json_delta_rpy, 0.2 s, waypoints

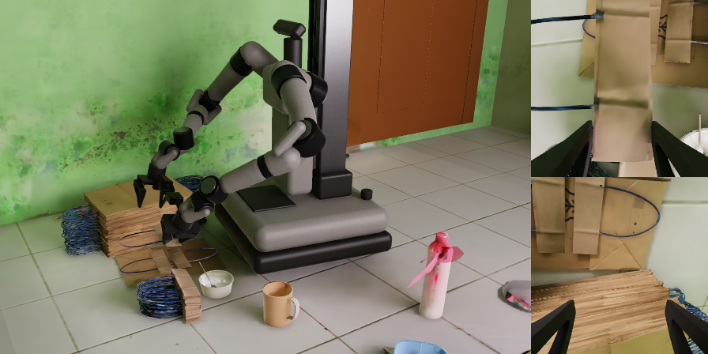R 505 -51 203, 25 0 -97, 94 22 24, 71. L 480 176 174, 24 -53 -81, -97 -16 -18, 47. Base. Camera 744 1681 921, -33 -88 -34, -94 35 0

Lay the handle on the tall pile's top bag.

{"right": {"position": {"x": 3.7, "y": -3.6, "z": -0.8}, "rotation": {"roll": -0.2, "pitch": -0.1, "yaw": 0.3}, "grip": 0.80}, "left": {"position": {"x": 4.9, "y": -14.8, "z": 5.6}, "rotation": {"roll": 0.3, "pitch": -0.1, "yaw": 0.9}, "grip": 0.46}}
